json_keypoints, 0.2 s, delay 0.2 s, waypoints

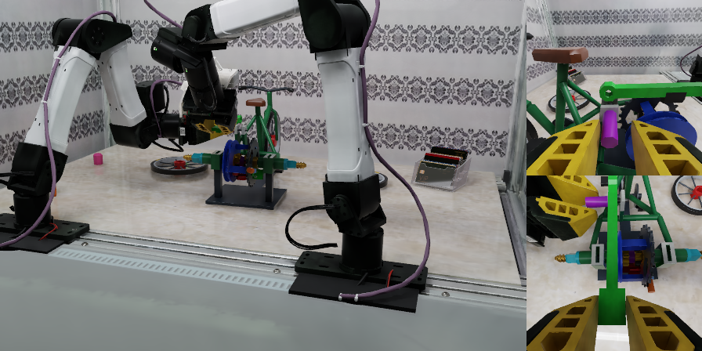R 216 20 174, 63 4 -77, 4 -100 -2, 21. L 345 59 148, 3 -100 1, -100 -3 -1, 24. Camera -865 -412 398, 92 29 -27, 30 -95 1
{"right": {"points": [140.3, 14.6, 267.1, 215.3, 40.5, 174.8, 217.2, -0.7, 173.9]}, "left": {"points": [342.0, 178.5, 146.2, 323.0, 57.9, 147.4, 367.3, 59.1, 147.9]}}

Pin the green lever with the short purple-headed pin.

{"right": {"points": [140.3, 14.0, 267.5, 216.1, 29.9, 175.3, 217.0, 10.0, 174.8]}, "left": {"points": [343.2, 174.1, 144.5, 326.9, 53.0, 145.5, 372.3, 55.5, 145.8]}}
